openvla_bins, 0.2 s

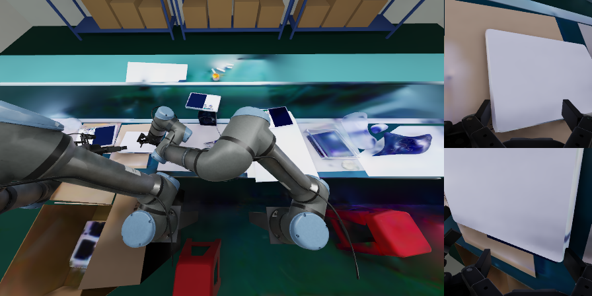R -445 8 804, -58 57 59, 82 34 47, 88. L -618 -3 817, 43 -15 89, 90 -1 -44, 88. Camera 771, -1 -42 -91

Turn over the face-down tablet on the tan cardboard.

128 125 123 128 128 128 255 128 125 123 128 128 128 255
